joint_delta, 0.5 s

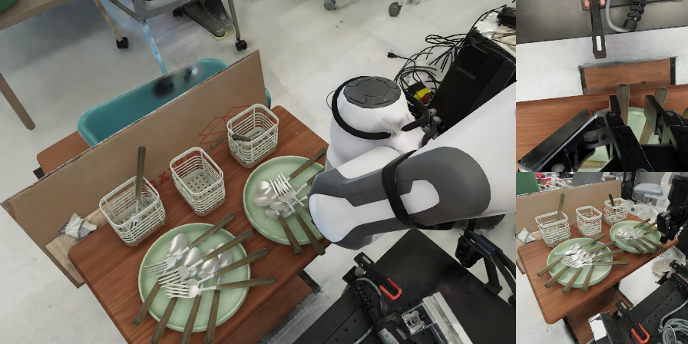R joints -12 4 0 -149 -2 149 -7, 411 -91 92, -8 1 -100, 6 100 0, 30. Camera 236 252 822, 42 -35 -84, -64 -77 0

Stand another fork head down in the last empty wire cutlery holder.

R499569498512493557498499
